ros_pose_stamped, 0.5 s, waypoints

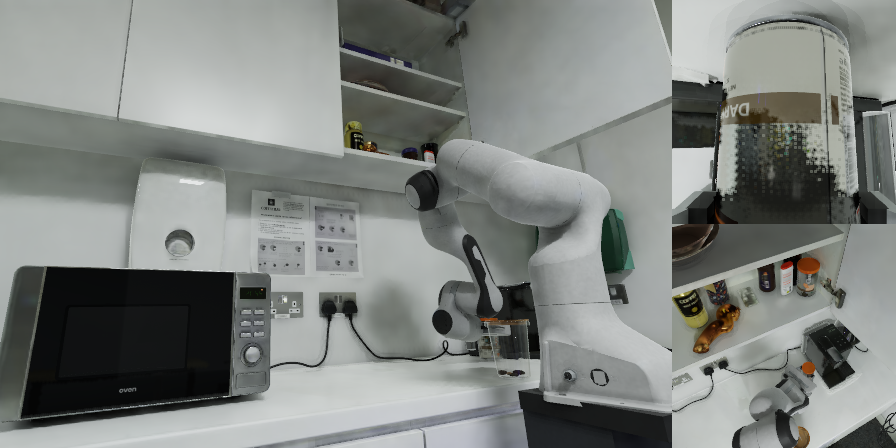R 580 -383 95, 34 -93 -14, 94 34 -1, 72. Camera -426 622 145, 88 -40 26, -40 -91 -4
pose: {position: {x: 0.5802, y: -0.3830, z: 0.0949}, orientation: {x: 0.432, y: 0.621, z: -0.377, w: 0.534}}
gripper: {position: 0.0719}

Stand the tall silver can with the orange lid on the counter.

pose: {position: {x: 0.5782, y: -0.3844, z: 0.0892}, orientation: {x: 0.435, y: 0.620, z: -0.378, w: 0.533}}
gripper: {position: 0.0665}
